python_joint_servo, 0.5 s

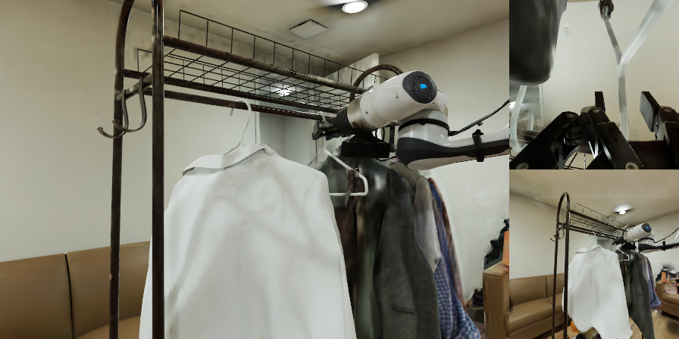R joints 101 -47 -92 -85 -120 145 76, 791 -282 929, 87 -46 -14, 47 88 0, 40. Camera 335 580 803, 63 -77 4, -77 -64 -2
arm.servo_j([1.766, -0.819, -1.612, -1.478, -2.089, 2.536, 1.333])
arm.gripper.move(0.040)

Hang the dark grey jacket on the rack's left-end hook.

arm.servo_j([1.761, -0.815, -1.604, -1.481, -2.093, 2.534, 1.335])
arm.gripper.move(0.039)
